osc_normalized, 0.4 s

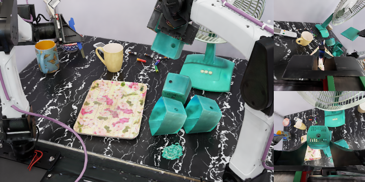R 337 -40 303, 84 10 -54, -4 -97 -24, 83. L 404 303 200, 66 -75 -9, -59 -59 55, 11. Camera -475 -183 714, 76 23 -61, 30 -95 0

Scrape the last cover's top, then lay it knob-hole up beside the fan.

[-0.016, -0.292, -0.024, 0.201, 0.272, -0.121, 0.03, 0.000, 0.000, 0.000, 0.000, 0.000, 0.000, 1.00]
